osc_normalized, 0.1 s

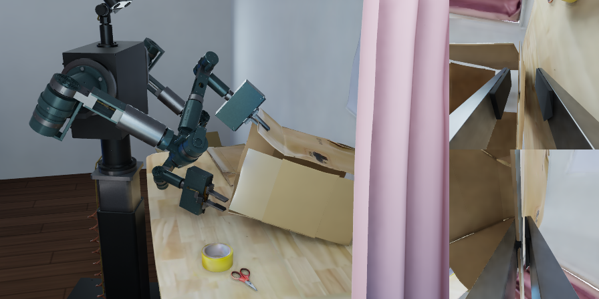R 518 -2 365, 75 2 -66, 66 2 75, 2. L 382 -65 108, 88 -42 -20, -23 -1 -97, 28. Camera 534 -1433 807, -10 93 -34, 99 11 0

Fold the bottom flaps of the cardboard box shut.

[-0.023, -0.003, -0.033, 0.022, -0.075, -0.011, 1.00, -0.046, 0.152, 0.025, 0.015, -0.017, -0.057, 0.31]
